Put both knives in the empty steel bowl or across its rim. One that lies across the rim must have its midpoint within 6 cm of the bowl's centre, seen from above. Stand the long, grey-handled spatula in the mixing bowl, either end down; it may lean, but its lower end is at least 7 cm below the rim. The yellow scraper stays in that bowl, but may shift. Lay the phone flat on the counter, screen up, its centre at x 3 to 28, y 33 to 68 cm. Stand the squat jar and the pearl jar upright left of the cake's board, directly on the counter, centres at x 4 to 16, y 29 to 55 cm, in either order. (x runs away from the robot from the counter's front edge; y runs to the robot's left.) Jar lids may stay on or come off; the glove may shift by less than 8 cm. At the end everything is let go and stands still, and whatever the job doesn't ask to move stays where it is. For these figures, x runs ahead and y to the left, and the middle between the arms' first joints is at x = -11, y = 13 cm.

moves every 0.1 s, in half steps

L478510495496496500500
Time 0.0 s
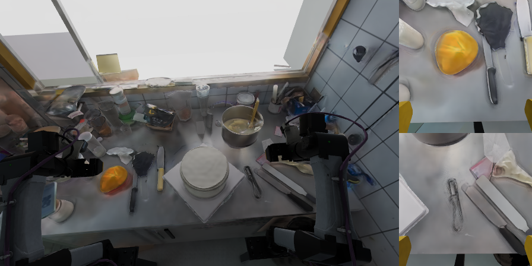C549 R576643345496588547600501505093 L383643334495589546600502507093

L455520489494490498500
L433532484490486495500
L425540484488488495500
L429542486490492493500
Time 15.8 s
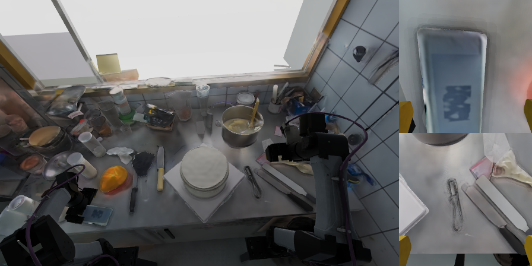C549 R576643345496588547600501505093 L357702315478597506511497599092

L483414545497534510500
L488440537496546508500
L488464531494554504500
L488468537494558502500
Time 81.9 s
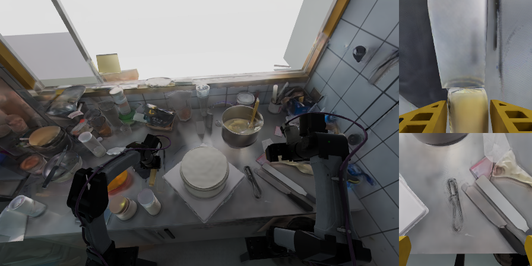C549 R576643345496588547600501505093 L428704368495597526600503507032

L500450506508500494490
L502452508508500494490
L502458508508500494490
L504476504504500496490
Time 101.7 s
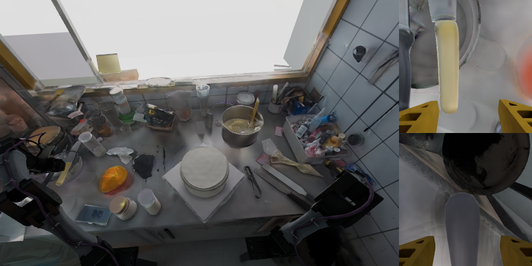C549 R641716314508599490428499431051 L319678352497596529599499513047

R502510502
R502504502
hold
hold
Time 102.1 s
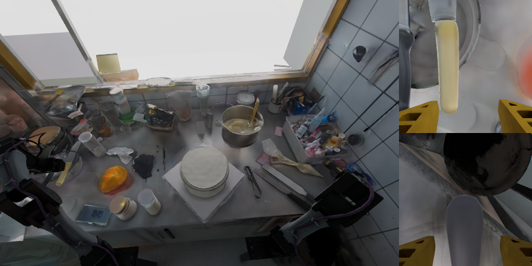C549 R641717315509599490428500430051 L319678352497596529599499513047

hold
hold
R498500500500502502460
R498500500500502502460
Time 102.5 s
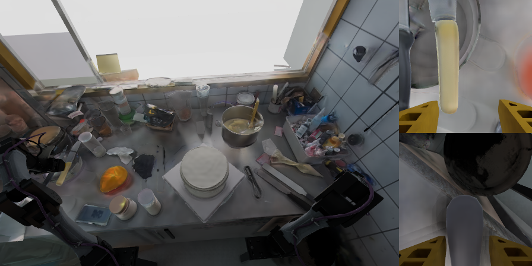C549 R641717315509599490428500430030 L319678352497596529599499513047

R498498500500502502469
R498498500500502502473
R498498500500502502473
R498498500500502502473
R498480500
R500460502
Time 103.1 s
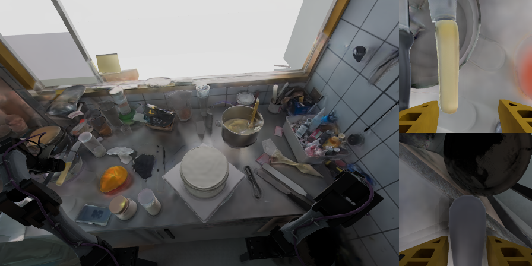C549 R641717314508599490428499430028 L319678352497596529599499513047

R502428502
R508398506
R510378507
R502368504
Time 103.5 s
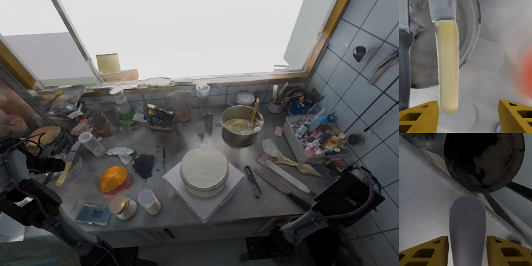C549 R643708315506599489428496430028 L319678352497596529599499513047

R496378500
R492392498
R488422495
R488444495
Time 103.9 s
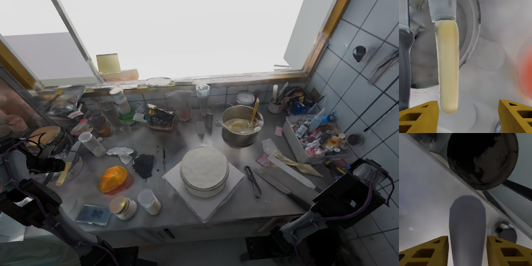C549 R643698315505599488428496431028 L319678352497596529599499513047

R492454498
R496456500504500492490
R500456502507500490490
R502456504507500490490
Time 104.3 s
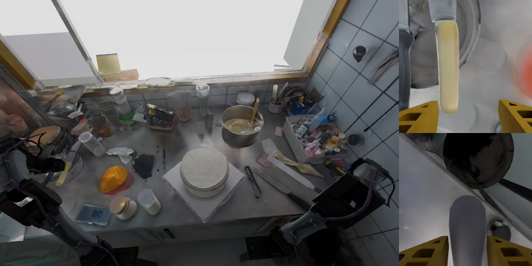C549 R642696315505599488428495431028 L319678352497596529599499513047

R504460504507500490490
R504474504504500494490
R500490502
hold
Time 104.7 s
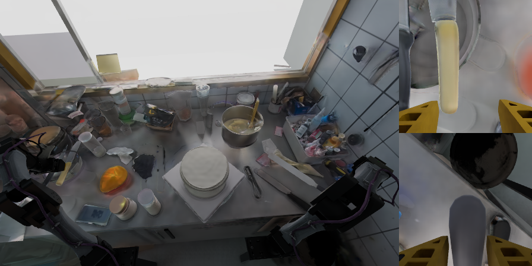C549 R642692315508599490428499430028 L319678352497596529599499513047

R500504502
R500504502
R502504502
R502504502
R502504502
R502504502
R502504502
R502504502
R502504502
R509482513506496496490
R519462523514492493490
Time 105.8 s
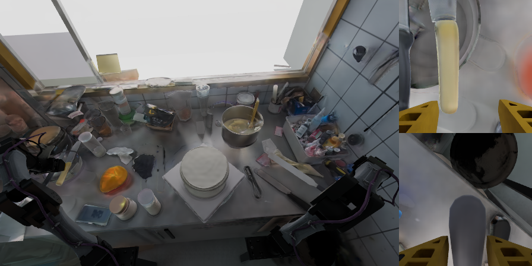C549 R643691316509599491428500430028 L319678352497596529599499513047

R530424542525484487490
R535400554531478484490
R532384568535474482490
R526382576535472482490
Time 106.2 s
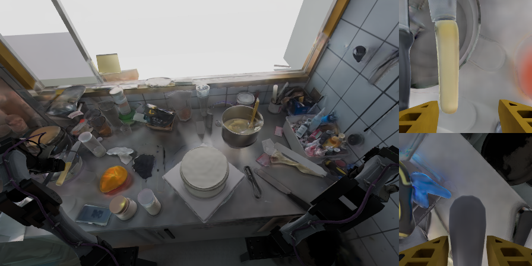C549 R650675325521598508434520427028 L319678352497596529599499513047

R513392587531470480490
R509404595527470476490
R500418610524470473490
R499422622522472469490
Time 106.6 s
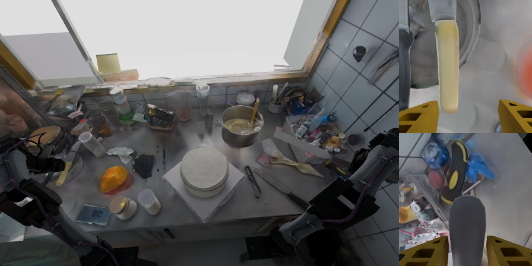C549 R651657338532591525448539424028 L319678352497596529599499513047

R503424630520476467490
R510424635520480465490
R512422637522484461490
R513420633522488459490
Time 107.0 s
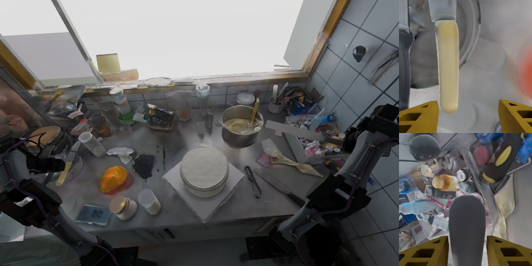C549 R648645358539584539466552422028 L319678352497596529599499513047

R505428616520492457490
R500432604520494457490
R497440592518496459490
R510448571518500465490
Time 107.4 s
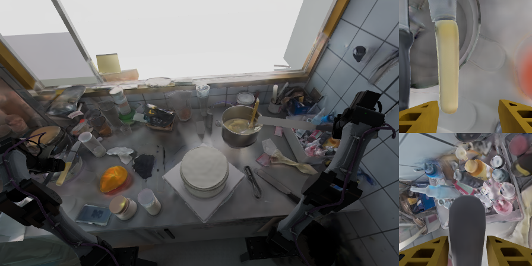C549 R642638371546576546480560422028 L319678352497596529599499513047

R502446568516502461490
R490446568512504459490
R472444575511502453490
R478450563510502461490
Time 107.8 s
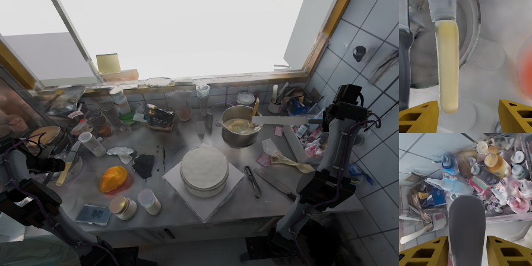C549 R635634380553569549491562422028 L319678352497596529599499513047

R477454555510504461490
R473456547510506459490
R461458548509506454490
R466456538510504461490
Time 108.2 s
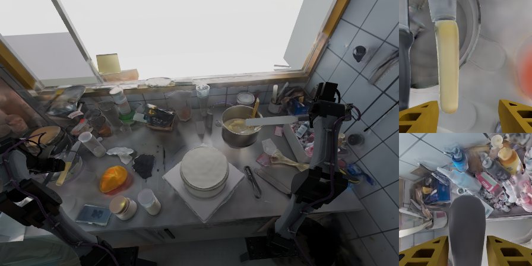C549 R626635387560564548500559420028 L319678352497596529599499513047

R462438534514504459490
R462430530519506455490
R452430529517506451490
R463434522518504459490
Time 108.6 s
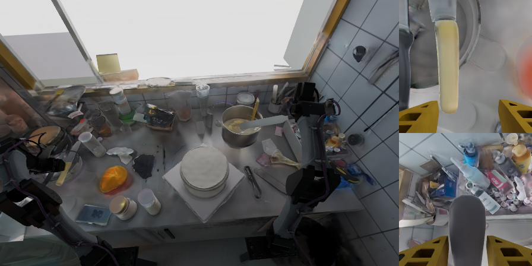C549 R616634393567556549512557419028 L319678352497596529599499513047

R458438526518504459490
R459444524518506457490
R469444518518508461490
R459458522516510471490
